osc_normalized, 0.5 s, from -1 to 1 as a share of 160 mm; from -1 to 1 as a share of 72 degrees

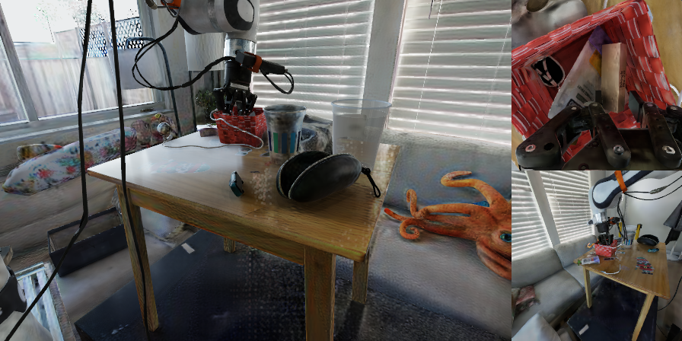R 589 173 53, -22 -6 -97, -97 6 22, 37. Camera 105 -446 230, 62 68 -38, 73 -68 -2

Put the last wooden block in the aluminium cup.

[0.002, 0.002, 0.000, 0.000, 0.000, 0.000, 0.17]
